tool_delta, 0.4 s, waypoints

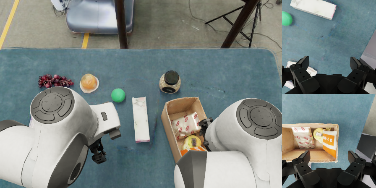R 204 628 98, 7 100 2, 26 0 -97, 80. L -129 640 123, 4 100 1, 36 0 -93, 85. Camera 888, 0 92 40, 100 0 0

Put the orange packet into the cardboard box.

R499499498500500500505 L500500500500500500500
